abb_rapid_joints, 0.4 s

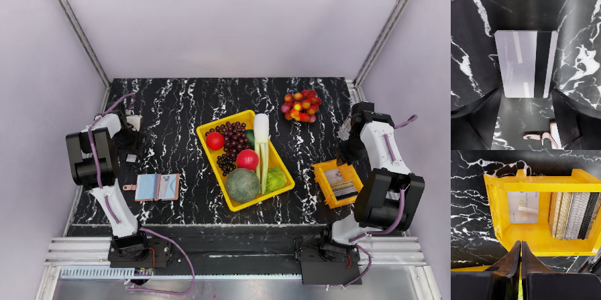R joints -13 88 69 -65 13 62, 265 -372 122, 6 -24 -97, -97 -25 0, 0. L joints 12 114 75 -42 2 19, 354 392 16, 17 1 -99, -11 -99 -2, 61. Camera -172 14 963, 50 1 -86, 0 -100 -1
T_ROB_R: MoveAbsJ [-12.7,88.1,69.4,-65.3,12.6,62.3], vmax, fine, tool0;
T_ROB_R: g_MoveTo 0.0;
T_ROB_L: MoveAbsJ [12.2,113.7,75.3,-42.1,2.0,18.6], vmax, fine, tool0;
T_ROB_L: g_MoveTo 61.5;

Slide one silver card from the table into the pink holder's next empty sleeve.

T_ROB_L: MoveAbsJ [12.2,113.7,75.3,-42.1,1.5,18.6], vmax, fine, tool0;
T_ROB_L: g_MoveTo 56.2;
